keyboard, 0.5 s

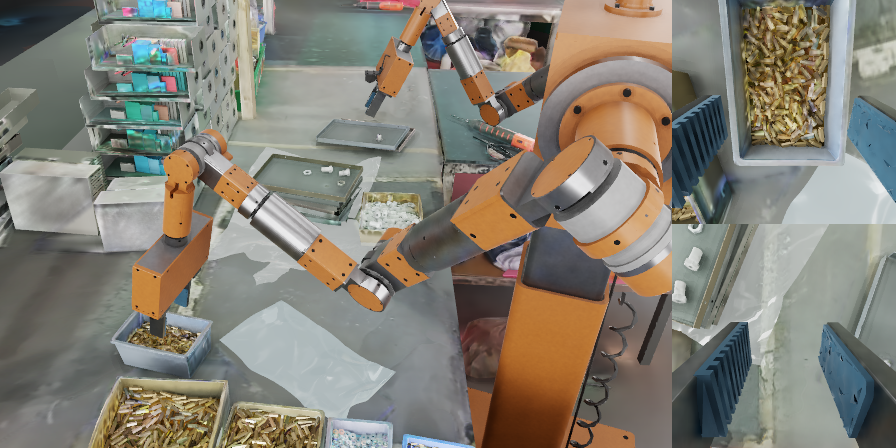R 86 573 1394, -43 90 1, 1 0 100, 37. L -274 658 733, -22 97 7, 30 0 96, 66. Camera 760, 0 55 83, 100 0 0

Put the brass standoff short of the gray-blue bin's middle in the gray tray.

L> d7 f32 s2 k4 e1 l12 x44
